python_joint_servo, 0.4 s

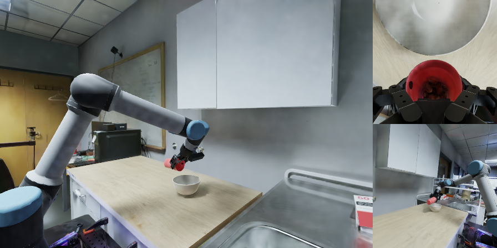R joints -204 -63 85 -95 -56 62, 653 11 294, 1 61 -79, -100 2 0, 67. Camera -36 -699 579, 73 68 -5, 68 -73 0
arm.servo_j([-3.556, -1.102, 1.476, -1.650, -0.972, 1.081])
arm.gripper.move(0.067)

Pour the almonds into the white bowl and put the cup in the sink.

arm.servo_j([-3.616, -1.037, 1.459, -1.518, -0.826, 0.924])
arm.gripper.move(0.027)
